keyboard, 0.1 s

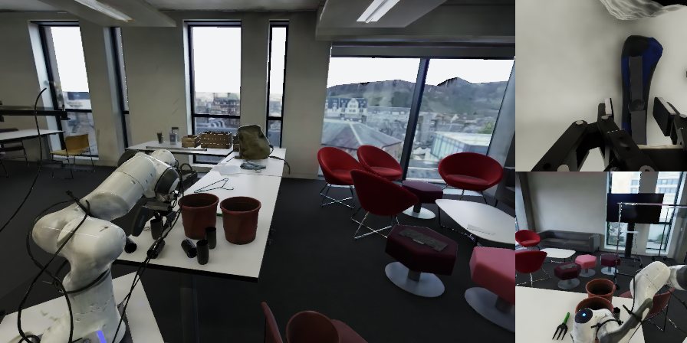R -511 719 1314, -1 100 0, -99 -1 16, 44. Camera 735, 1 28 96, 100 -3 0

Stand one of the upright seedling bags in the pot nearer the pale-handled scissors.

> x1
